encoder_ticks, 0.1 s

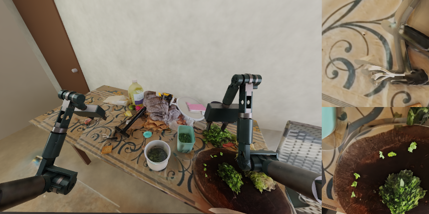R joints -45 88 90 -101 2 145 1, 527 -313 227, 1 0 -100, -1 -100 0, 74. L joints -122 -87 104 -106 -6 109 -12, 652 407 179, 47 -3 -88, -7 -100 0, 80. Torso joints 112. Base. Camera 100 -2 673, 81 -1 -58, 0 -100 2
1538,3045,3074,904,2075,3703,2058,74,659,1062,3227,845,1975,3283,1914,80,112,0,0,2048

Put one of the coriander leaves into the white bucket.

1496,3038,3090,884,2086,3678,2091,73,659,1062,3226,845,1975,3283,1914,80,112,0,0,2049
